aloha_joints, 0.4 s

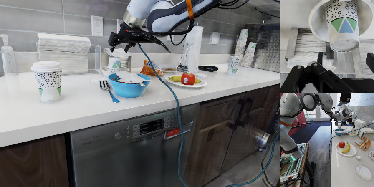R joints 8 41 4 -76 -37 148 52, 859 142 153, 60 -16 -78, 26 96 1, 77. Camera 254 735 247, 56 -75 -35, -78 -62 9
[0.146, 0.724, 0.078, -1.318, -0.644, 2.590, 0.907, 0.86]

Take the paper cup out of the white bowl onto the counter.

[0.153, 0.765, 0.078, -1.269, -0.653, 2.612, 0.872, 0.85]
